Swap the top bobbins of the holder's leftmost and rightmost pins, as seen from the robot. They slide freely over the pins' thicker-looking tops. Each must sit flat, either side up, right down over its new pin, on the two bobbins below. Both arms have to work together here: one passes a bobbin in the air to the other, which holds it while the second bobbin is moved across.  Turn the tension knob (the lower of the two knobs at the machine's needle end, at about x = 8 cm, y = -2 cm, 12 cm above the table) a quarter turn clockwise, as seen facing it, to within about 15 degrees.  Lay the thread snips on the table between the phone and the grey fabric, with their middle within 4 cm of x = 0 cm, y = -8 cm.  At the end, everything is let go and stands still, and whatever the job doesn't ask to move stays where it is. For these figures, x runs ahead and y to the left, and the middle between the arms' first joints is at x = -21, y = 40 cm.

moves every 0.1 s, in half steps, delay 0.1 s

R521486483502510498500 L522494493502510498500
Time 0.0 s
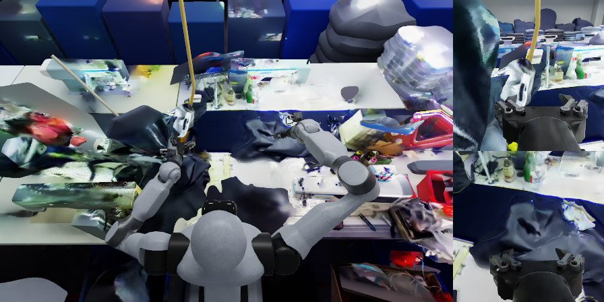C557 R579773451484583554597502526090e612676328 L446770452514527595599499485090e385777310

R542474465502520498500 L543488483502518496500
R545466455502522498500e506460445 L551488479502520496500e466462498
R524480472502512498500e484456471 L533492486502514498500e466460502
R530480472502512496500 L531492486502514500500
R544478461502520498500 L547488481502520496500
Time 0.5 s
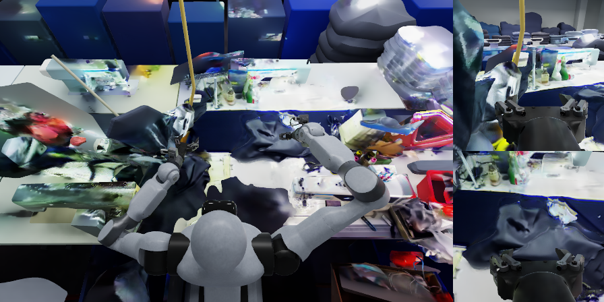C557 R588767444493582557599500512090e613671321 L455767448527525593596497473090e381772310

R547468455502524498500e497464448 L555486478504522496500
R524480472502512498500e480460473 L531490488502512498500e480472505
R530478472502512496500 L533492488502512498500e480470507
R545478459502520498500 L543486483504518498500
R549468457504524498500 L555486478502524496500
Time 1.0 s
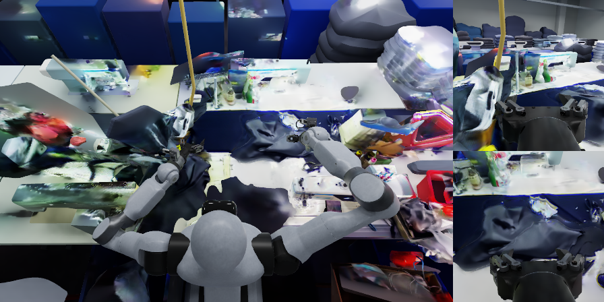C557 R600761435506581559600498493090e612664310 L467765443544522587590494456090e377767311

R547472455502524496500e487468455 L553484479504522496500
R549474453502524496500e483468457 L551484481504522494500
R549476457502524496500 L551490481502522496500
R549482457504524496500 L549486481502522496500e497488514
R549482455504526496500 L557484478504524494500e501490518
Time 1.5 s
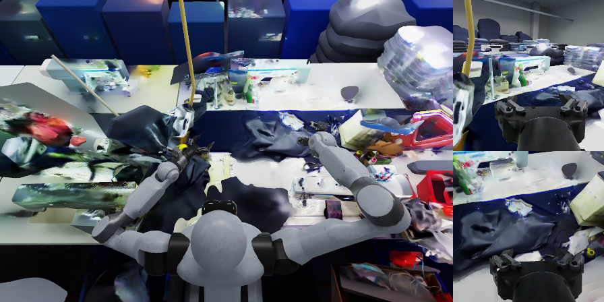C557 R613754424522578558595495470090e611659299 L481760437562517576578491438090e377765313

R541488457502522498500 L547488483504520496500
R543488459502522496500e514508467 L549490483502520496500
R551488455504528496500e520516467 L561484478504524496500
R536492464504522498500 L549486483504520496500
R538494463502522498500 L549486483502520496500
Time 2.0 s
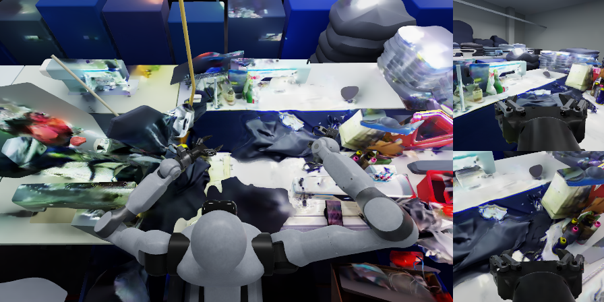C557 R624751414536576554587493451090e613660291 L494757432576513564565491425090e378765317

R549496455502528498500e524526474 L559484478504526494500
R540496465502522498500e536540476 L549486483504520496500
R532500468504522498500 L547492485502518496500
R544496461506528496500 L561486476502526494500
R536502466502522498500e531538484 L549488483502520496500
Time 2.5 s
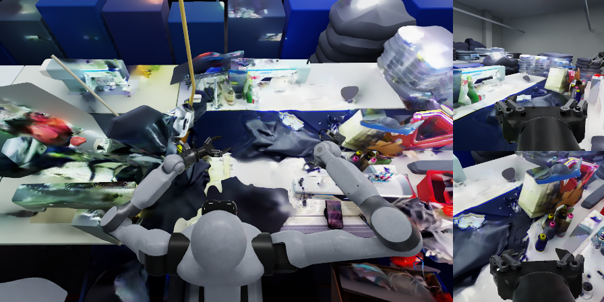C557 R635750404549574546573493432090e617665286 L507754426588508548548490413090e383766324

R538502465502522498500e539552483 L545486487504518496500
R542502463504526498500 L559484478504526494500
R534498470504520496500 L551488483502520496500
R538502463502522498500e527542488 L547488487502518496500
R547502457504528496500e533552488 L559486476504526496500
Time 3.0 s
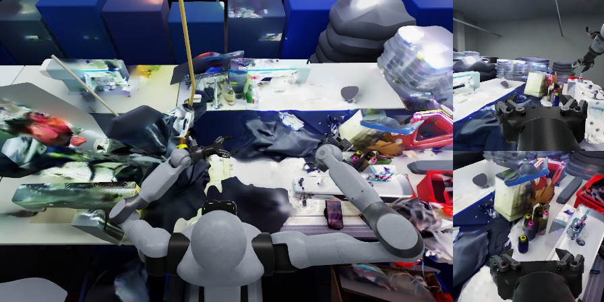C557 R646751394560571535557492418090e622671284 L520750421595503530530490405090e390767332

R534504472504522500500 L549488483504520496500
R536500468502522498500 L547488487502518496500
R549500459504528496500e510516493 L557486478502524496500
R540502465504522496500e512520493 L551486483504520496500
R536504468504522498500 L547488487504520496500
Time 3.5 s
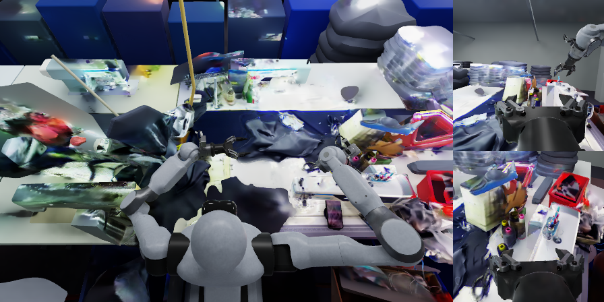C557 R656751385569569522537493407090e626678282 L534746415600499510510492401090e400767342

R540500465502524498500 L549490483502522496500
R540500465502522498500 L549488485502520496500
R523500480502512498500 L526496494502510498500
R519500485502510498500 L522496497502508498500
R521498483502512498500 L524496492502510498500
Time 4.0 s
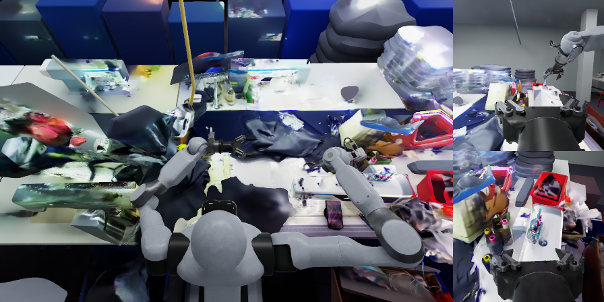C557 R664752378573567512521495402090e627679282 L544744411600495495494494400090e409765349

R521500481500512498500 L527494490500510498500
R517500485500510498500 L520496493500508500500
R515500487500508498500 L516496495502506500500
R513500489500506500500 L514496495502506498500
R513500489500506500500 L514498495500506498500
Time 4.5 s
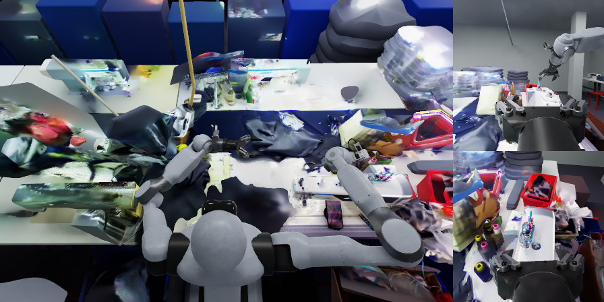C557 R668752374575566507513495401090e627679282 L549742409599494487487495401090e414764353

R511498489502508498500 L516498495500506500500
R511500491502506498500 L514496495500506498500
R506500496 L508498497
R504500498
hold
